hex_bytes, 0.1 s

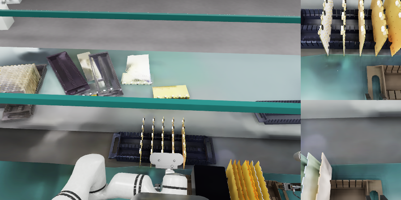R 508 797 332, 2 92 39, 100 0 -5, 22. L 60 796 330, 1 92 40, 100 0 -4, 21. Camera 884, 0 71 70, 100 0 0

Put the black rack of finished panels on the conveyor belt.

7D68027DC800800800A778048297F5800800800A97
